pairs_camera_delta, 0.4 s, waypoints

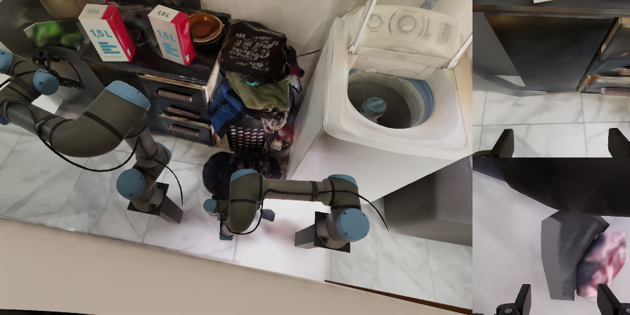R -120 387 1577, 11 37 92, 95 22 -21, 64. L -738 -327 1045, 10 -6 99, 98 18 -9, 88. Camera 1681, 0 -42 -91

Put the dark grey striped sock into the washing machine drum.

R: position x=+6 y=+33 z=+53 rotation rx=+0.2 ry=+7.5 rz=-1.0 grip=-1
